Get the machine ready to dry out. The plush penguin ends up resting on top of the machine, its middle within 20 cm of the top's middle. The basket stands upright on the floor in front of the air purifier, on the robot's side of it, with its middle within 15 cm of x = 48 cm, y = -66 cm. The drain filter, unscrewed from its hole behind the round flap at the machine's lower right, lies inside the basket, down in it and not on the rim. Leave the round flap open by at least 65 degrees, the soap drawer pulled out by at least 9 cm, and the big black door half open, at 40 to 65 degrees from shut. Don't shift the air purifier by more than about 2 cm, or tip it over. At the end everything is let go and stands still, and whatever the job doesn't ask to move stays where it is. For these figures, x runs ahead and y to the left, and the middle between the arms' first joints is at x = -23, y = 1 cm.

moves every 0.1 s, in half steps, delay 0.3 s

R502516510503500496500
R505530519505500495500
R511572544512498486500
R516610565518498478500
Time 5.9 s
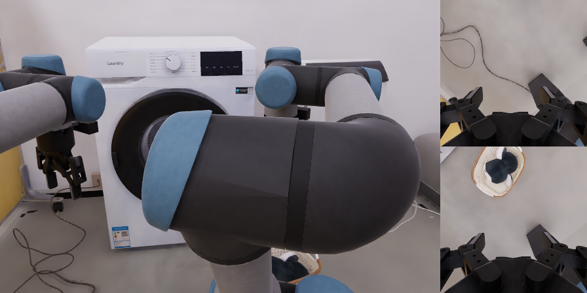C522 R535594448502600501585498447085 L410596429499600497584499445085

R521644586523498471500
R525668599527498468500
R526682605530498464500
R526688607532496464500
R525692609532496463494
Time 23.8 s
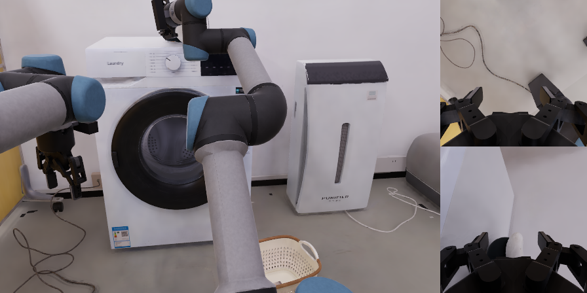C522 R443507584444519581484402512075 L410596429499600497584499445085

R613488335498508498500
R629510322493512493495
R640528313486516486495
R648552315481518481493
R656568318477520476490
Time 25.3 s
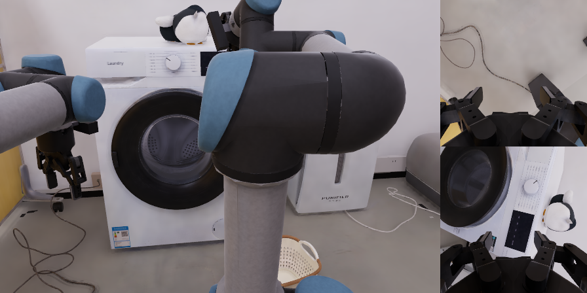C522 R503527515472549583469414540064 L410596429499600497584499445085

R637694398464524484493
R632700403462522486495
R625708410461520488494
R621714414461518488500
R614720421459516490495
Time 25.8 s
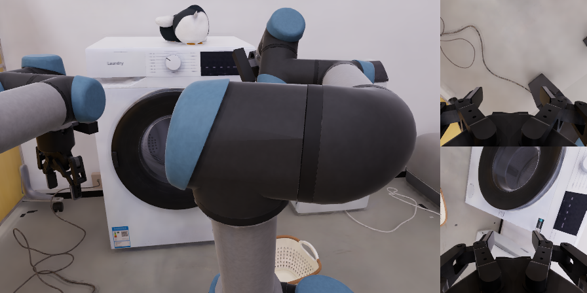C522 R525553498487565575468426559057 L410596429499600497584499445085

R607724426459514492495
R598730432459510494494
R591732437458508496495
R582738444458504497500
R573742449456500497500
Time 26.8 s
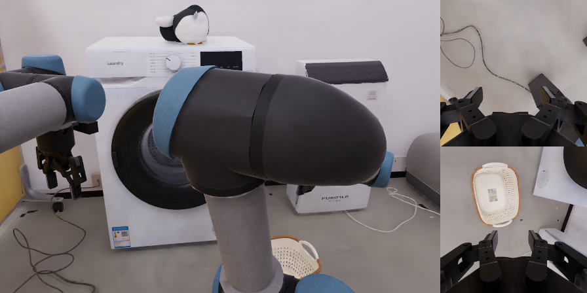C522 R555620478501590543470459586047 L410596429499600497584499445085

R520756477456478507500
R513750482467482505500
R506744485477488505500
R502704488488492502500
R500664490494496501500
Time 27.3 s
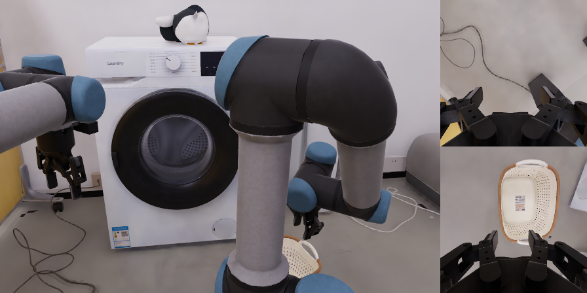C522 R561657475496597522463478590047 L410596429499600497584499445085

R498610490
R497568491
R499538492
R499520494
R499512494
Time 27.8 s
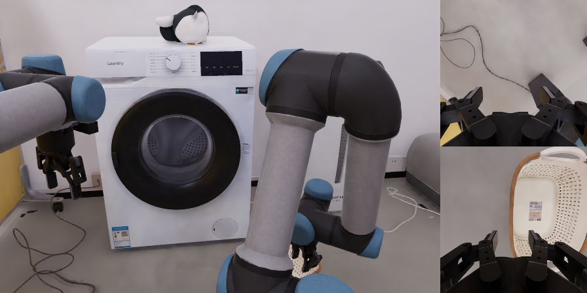C522 R562685474494599515459484590047 L410596429499600497584499445085

R499508496
R498504498
hold
hold
hold
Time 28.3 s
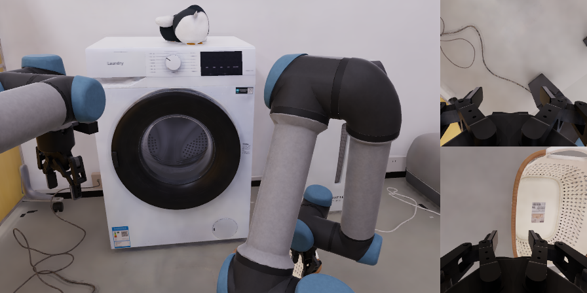C522 R562689473494599515459484590047 L410596429499600497584499445085

hold
R497512504
R495526505500502500500
R488560510
R484590514500504500500
R483604516
R485610516
R490594515
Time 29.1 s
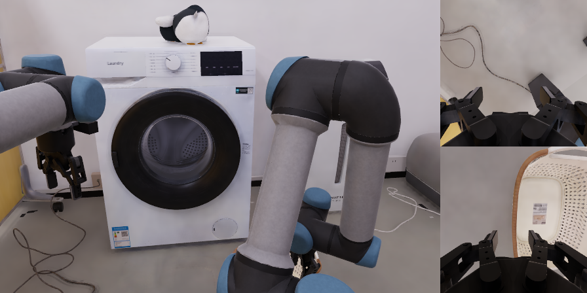C522 R561692473494599514460485590047 L410596429499600497584499445085

R494576513
R496550510500502500460
R499530506500502500460
R499516504500502500460
R500508502
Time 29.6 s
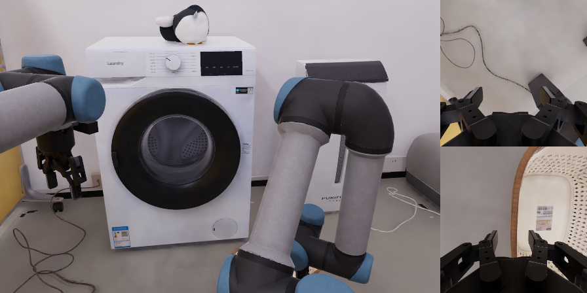C522 R559706475494599514461485591047 L410596429499600497584499445085

R500504502500500500462
R500502502500500500477
R500502502500500500492
R500502502500500500493
R500502500500500500493
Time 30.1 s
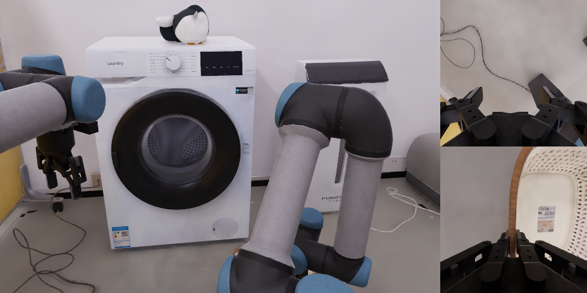C522 R559709476494599514462485591008 L410596429499600497584499445085

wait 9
R501488496
R501476492
R508448489
R514424488500504500493
R549428522500516500493
R582438557500528500493
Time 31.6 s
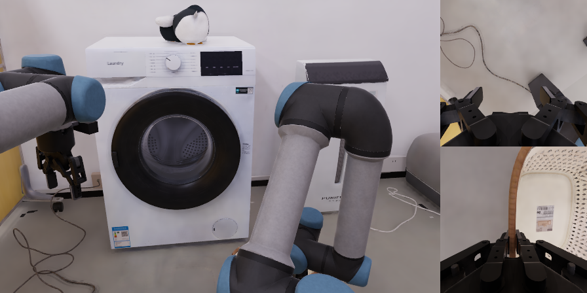C522 R559709476494599514462485591007 L410596429499600497584499445085

R616458597502540500493
R642472625502548500493
R660482644502554498493
R668488654500556498493
R672494656500558500493
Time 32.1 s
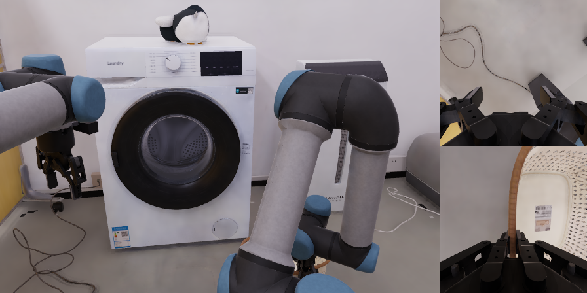C522 R567700481495599514471485594007 L410596429499600497584499445085

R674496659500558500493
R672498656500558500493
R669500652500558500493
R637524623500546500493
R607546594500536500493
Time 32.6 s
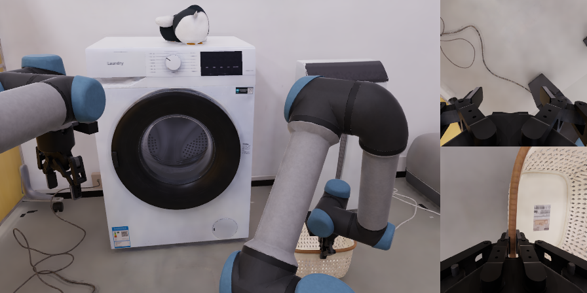C522 R591699504500599515499485599007 L410596429499600497584499445085

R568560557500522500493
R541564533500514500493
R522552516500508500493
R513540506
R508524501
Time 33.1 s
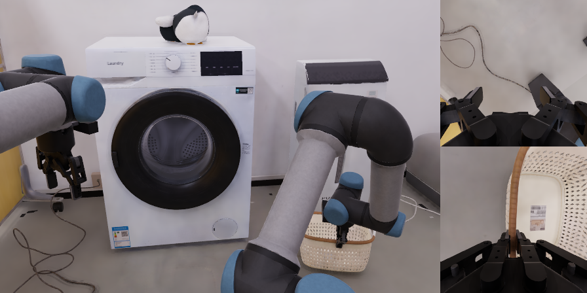C522 R609702521503599515520485597008 L410596429499600497584499445085

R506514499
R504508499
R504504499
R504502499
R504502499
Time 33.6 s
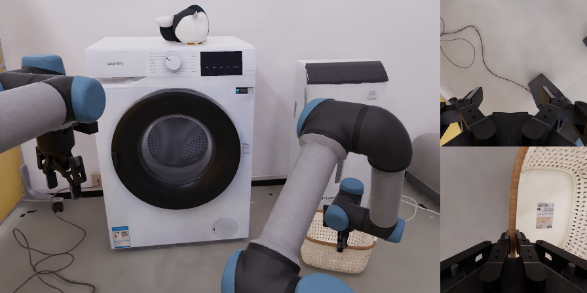C522 R612709523504599515523485596007 L410596429499600497584499445085

R504502499
R503502496
R503502496
R503504496
R503504496
R503504496
R503502496
R503502496500500500527 L501494516510500500495
R503502496500500500527 L501486533518498499495
R503492494500500500527 L503470571543496495484
R501480492500500500527 L504456604562492493484
R500452488500500500522 L504446632577490490478
R500424486500500500507 L503438648587486489479
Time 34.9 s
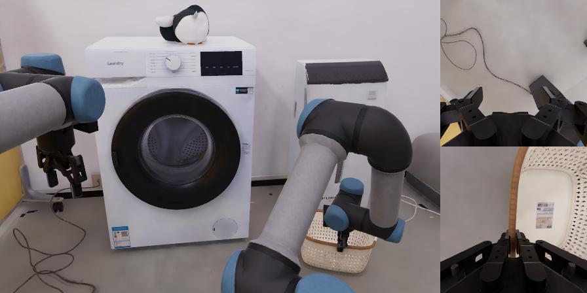C522 R612709523504599515523484596010 L410595431499600501584501446083

R492380487500498510500 L501436652587486487478
R481344489503496521500 L499436652587484487481
R459330494510492550505 L498438645583484487480
R438326496519490576505 L497442639579484486482
R411340498529490598508 L497448633575484485482
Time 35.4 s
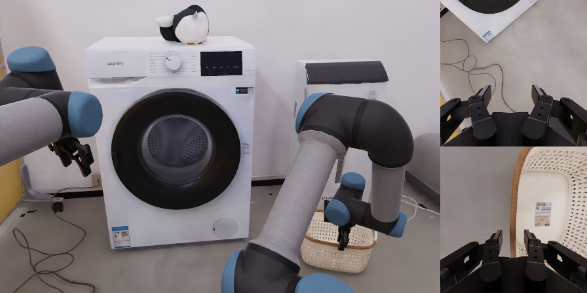C522 R611701522503599515523485596034 L411588451503592538587517453060

R393350499540492609508 L496452629571484487484
R374370503549498613508 L495456625569486486483
R362384505557504614506 L495458621567486486485
R349406507564512611507 L494460616565486484484
R341424508566518607505 L494462614563486484486
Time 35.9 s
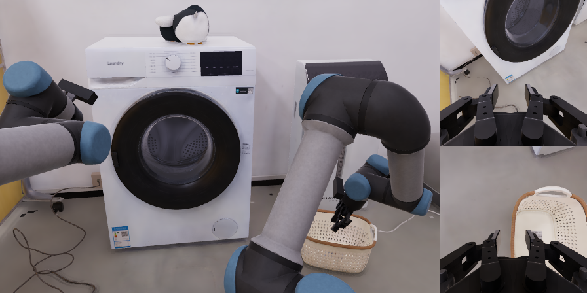C522 R600678521464590524524484596040 L411579472504569573592526470038

R333446506567526602507 L492464614563486484483
R329466506565532599505 L492466614564486482485
R327490505560536592506 L492466616566486482483
R327506505557540590505 L492464618570484481484
R327526507550544585507 L489464624574484477488
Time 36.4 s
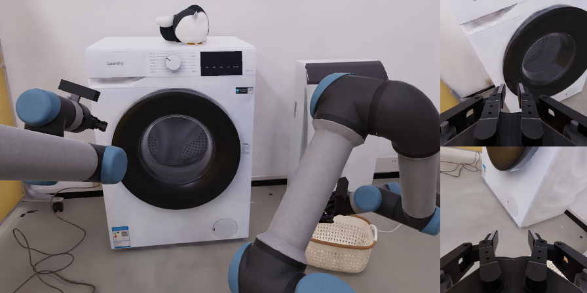C522 R576666522425545549541473587047 L411572491503540592595526486019

R329540508542546579505 L488464628577484476490
R335558509529550571507 L487464638586484471500
R338574511520552566505 L485466645594484468500
R346590512505554557505 L482472655581484472500
R354602516496556550500 L479478663566486476500
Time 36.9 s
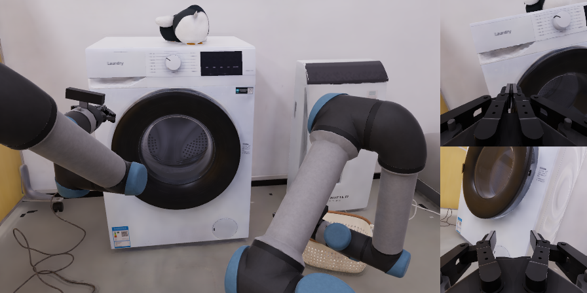C522 R549667524428491569569476568053 L410566509498503600598518502002

R363614519484558538500 L480488643545488485500
R373624525475558529500 L481494621526492490499
R384632528465560515500 L485498583513494496499
R395638534457562503500 L490500551507496497499
R409642538451564488500 L492502527
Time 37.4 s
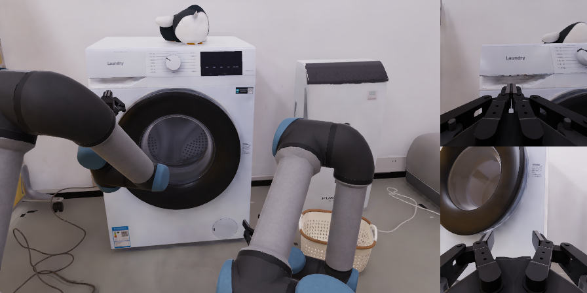C522 R526679527456470585589497546059 L408561532488466593599502513001

R418644544445564477500 L494502513
R431646550457548477500 L495504507
R440644558469530481500 L497504506
R457620552482516487500 L497504504
R471596546491506493500
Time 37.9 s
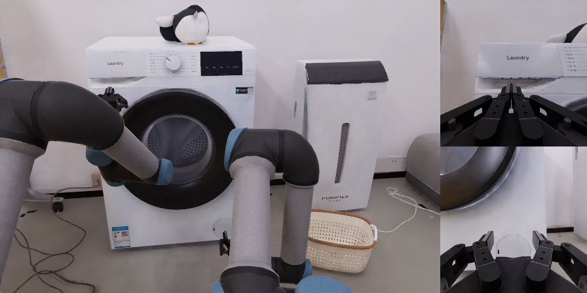C522 R510699534486489598599506515059 L407560540486462592599500515001

R483564532494502497500
R491538519
R496520510
R499510504
R502504502
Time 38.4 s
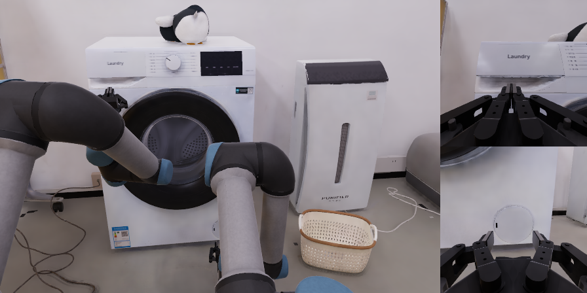C522 R504716541495500600600500505059 L406561541486463592599500515001

hold
hold
hold
hold
R498500512 L498498510
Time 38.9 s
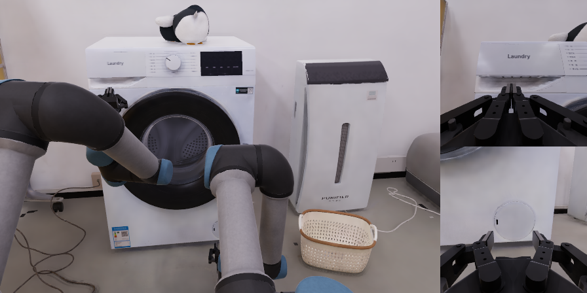C522 R503718542495501600600500505059 L406561541486463592599500515001

R494500523 L497496520
R484502550 L493490545
R474504575 L490486567
R467506596 L488484579
R463506610 L487484583
R463506610 L489486573
R465506606 L488490563
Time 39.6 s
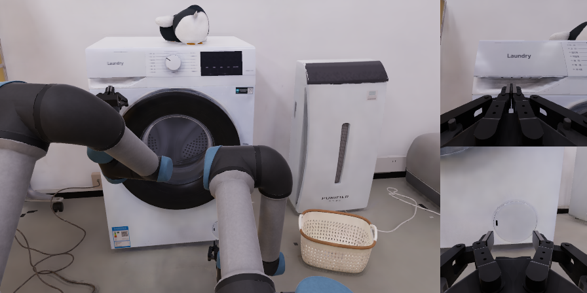C522 R502718547495501600600500505059 L406560545486463592599500515001

R473504585 L491492547
R480502564 L494496536
R488502541 L496498524
R492500523 L498498516
R494500511 L498496510
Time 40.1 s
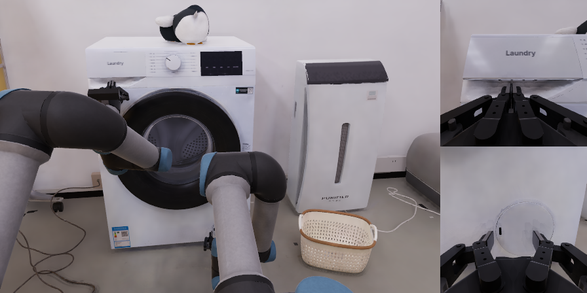C522 R497719563495501600600500505059 L404558555486463592599500515001

R495500505 L499492506
L499490504
L500490502
L500490502
L498490500
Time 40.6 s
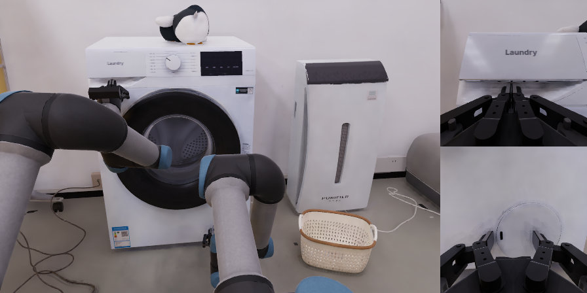C522 R496719567495501600600500505059 L404557557486463592599500515001

L498490500
L498490498
L498490498
L498490498
L500492498
L500494500
hold
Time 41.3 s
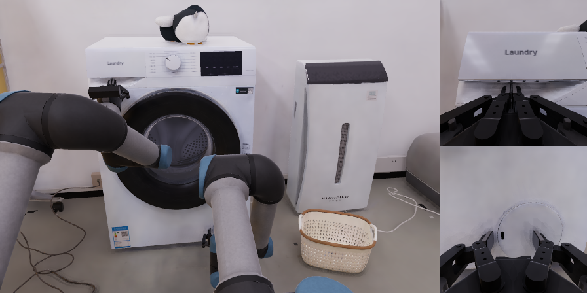C522 R496719567495501600600500505059 L404557558486463592599500515001

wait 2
R506500501
R510500502
R516500502
R522500503
R522500503
R520500503
R514500502
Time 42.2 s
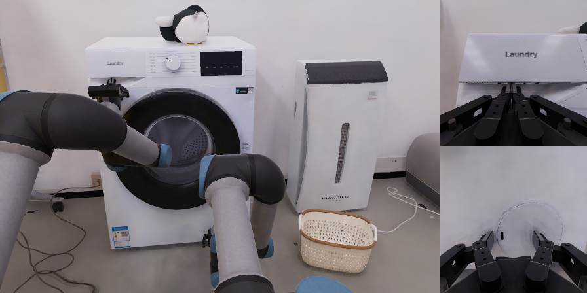C522 R496719567495501600600500505059 L404556558486463592599500515001

R512500502
R513500494
R514500488
R519500469
R524498453
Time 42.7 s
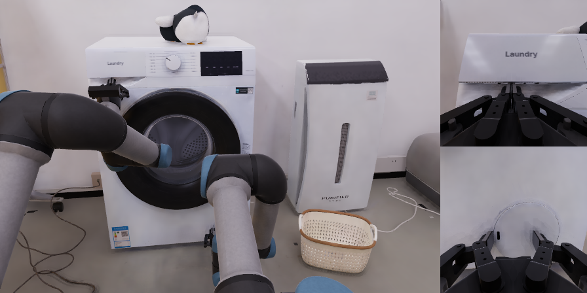C522 R497719567494501600600500506059 L404556558486463592599500515001

R531498442
R538496435
R540496439
R541496446
R534496461
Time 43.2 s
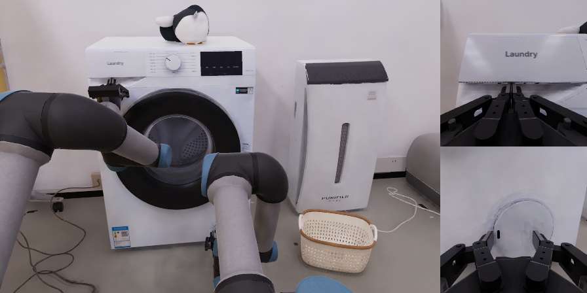C522 R499720562494501600600500506059 L404556558486463592599500515001

R526494476
R518494489
R511494496
R508492501
R506492503
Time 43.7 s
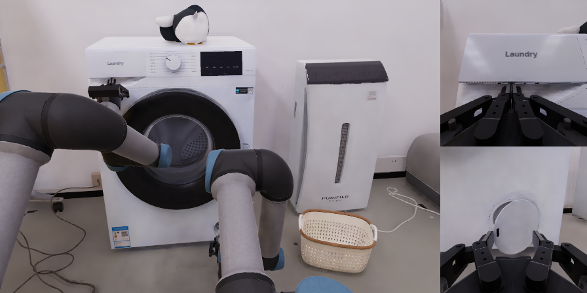C522 R503720554495501600600500505059 L404556558486463592599500515001

R504492503
R502494502
R502496502
hold
hold
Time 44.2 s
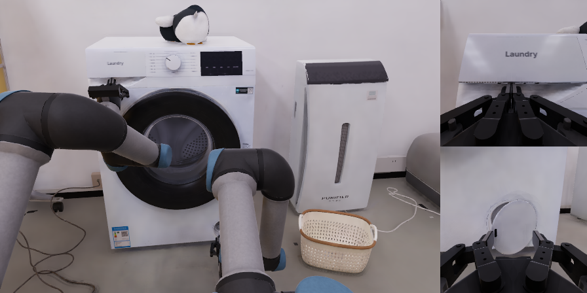C522 R504720553495501600600500505059 L404556558486463592599500515001

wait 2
R488502496 L500498500
R479502493 L500496500
R469502481500498528491 L501496494
R460502470497496556491 L502496488
R458502459494494592479 L505496466
R457504451492492618479 L508496447
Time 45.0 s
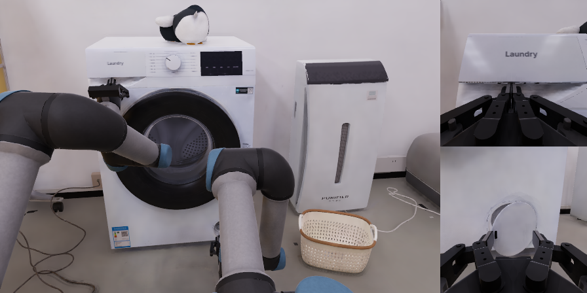C522 R504719554495501600600500505059 L404556558486463592599500515001

R456502455489492638477 L511496427
R456502461487490648481 L513496417
R453500475484490653484 L514496409
R452500486482490655490 L514494407
R452500497482490653489 L515494405
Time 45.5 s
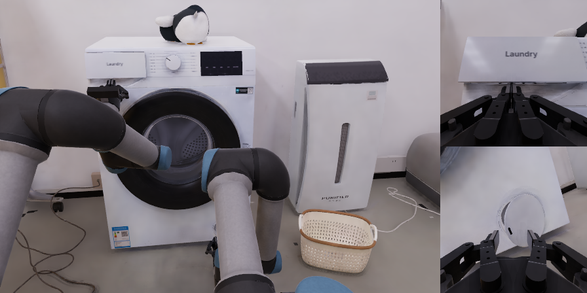C522 R498719548492501600588546507041 L404556553486463592599500515001

R453500505481492649492 L515494405
R461500528486494615495 L515494405
R468502550489496583500 L515494405
R479504568492496549500 L512494421
R488506577496498526500 L510494437
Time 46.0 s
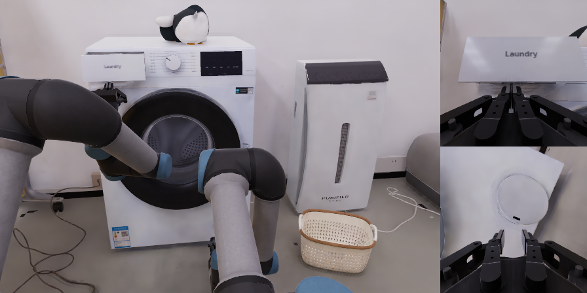C522 R492719546487501599528596503027 L406556540486463592599500515001

R502506563498498514500 L507504457
R515508547499498506500 L505512470
R518508525 L505520466
R519510509 L507526457
R524510492 L513526431
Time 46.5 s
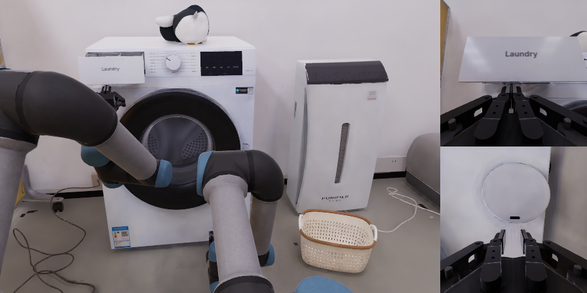C522 R489718556485500599501600500024 L408556530486463592599500515001

R530510478 L518524410
R540510462 L518520408
R550508453 L518516412
R565504447 L514514435
R577502445 L510510459
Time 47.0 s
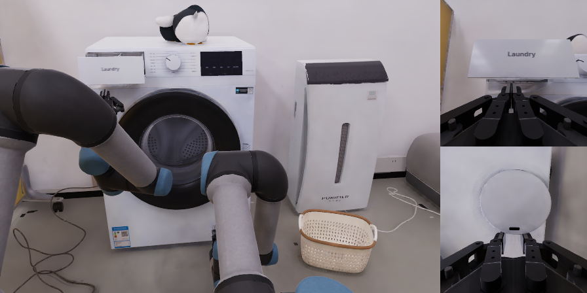C522 R493719557485500599500600500024 L409559522485462591599499516001

R590500457 L508510477
R600500467 L506508489
R602500483 L505508495
R600500493 L505508497
R597500503 L504506499
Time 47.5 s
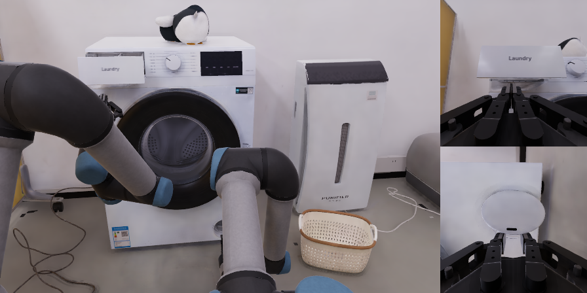C522 R503720550485500599500600500024 L410560513485462591599499516001

R594500507 L504504499
R570500507 L502504500
R548500505
R498498512
R456498520
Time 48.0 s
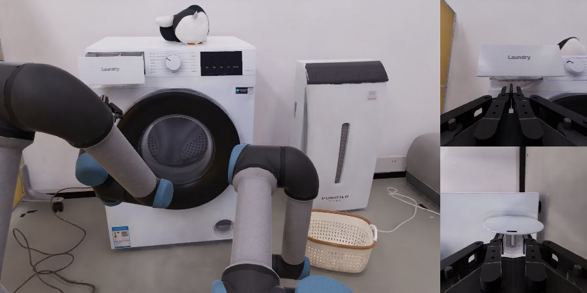C522 R518720549485500599500600500024 L411560512486463592599500515001

R423498528
R399498535
R404500532
R417504526
R441506515
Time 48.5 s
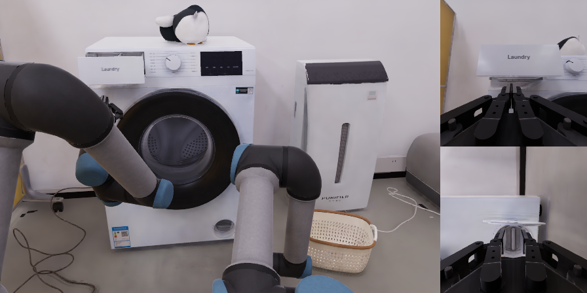C522 R517719552485500599500600500024 L411561512486463592599500515001

R463508506
R480508501
R488508498
R492508497
R494510497
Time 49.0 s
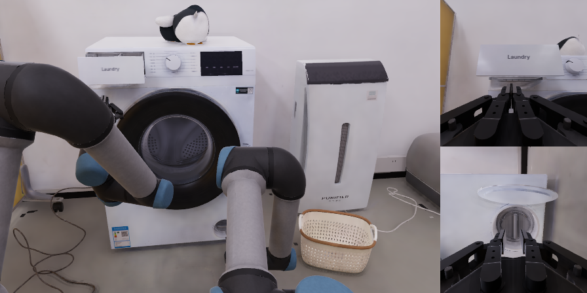C522 R506718556485499599500600501024 L411561512486463592599500515001

R496508497
R498508498
R498504498
hold
hold
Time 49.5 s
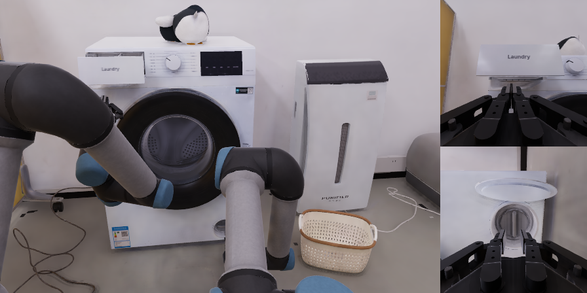C522 R505719556485500599500600500024 L411561512486463592599500515001

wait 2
R500498510
R499498518
R496500542
R492500564
R487500581
R485500595
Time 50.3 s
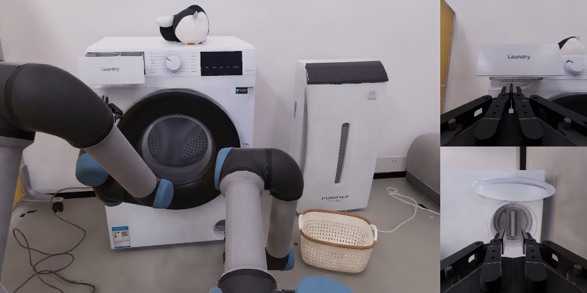C522 R505719556485500599500600500024 L411561512486463592599500515001

R487500583
R489500569
R493500547
R495500532
R497500520
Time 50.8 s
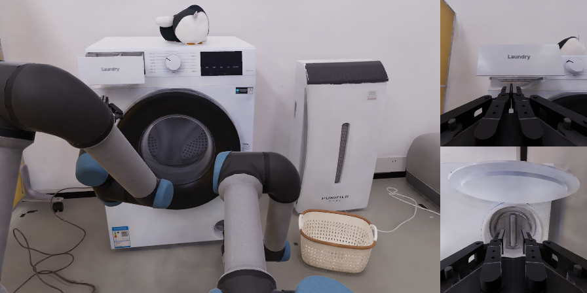C522 R503719568485500599500600500024 L411561512486463592599500515001

R498500512
R499500506
hold
hold
hold
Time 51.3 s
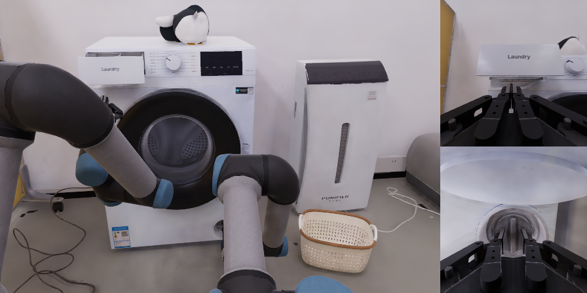C522 R503719573485500599500600500024 L411561512486463592599500515001

R500500500500500500476
R500500500500500500476
R500500500500500500476
hold
R500500500500500500485
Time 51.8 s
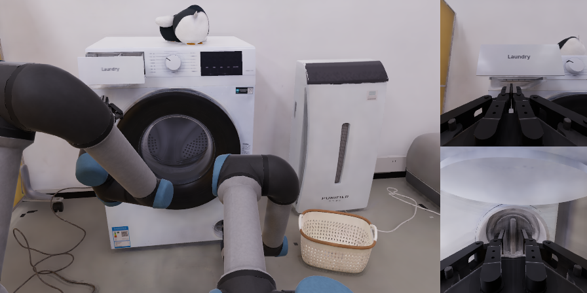C522 R503719573485500599500600500024 L411561512486463592599500515001

R500500500500500500492
R500500500500500500492
R500500500500500500492
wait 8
R500500500501500492492
R500500500503500482492
R500500500506500459492
R500500500510500439492
R500500500513500417492
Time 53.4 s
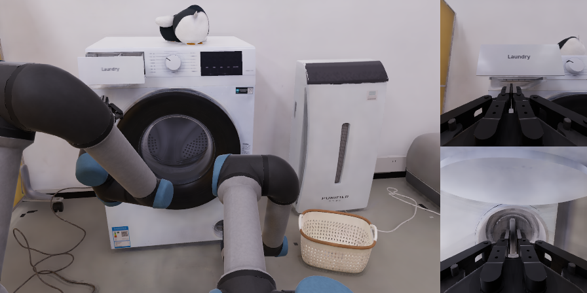C522 R503720573485500599501600500008 L411561512486463592599500515001

R500500498515500403492
R500498498516500395492
R500500498517500391492
R500500498515500389492
R500500498516500387492
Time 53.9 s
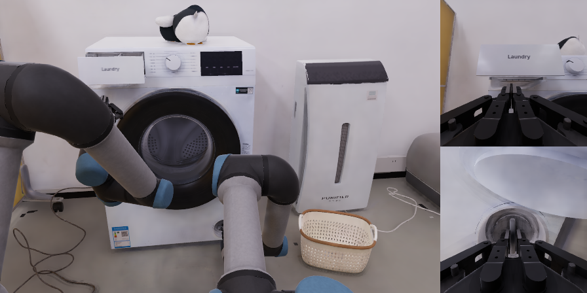C522 R503720573485500599533594505008 L411561512486463592599500515001

R501500496516500387492
R501500494516500387492
R501500494518500387492
R501500492518500387492
R501500492518500387492
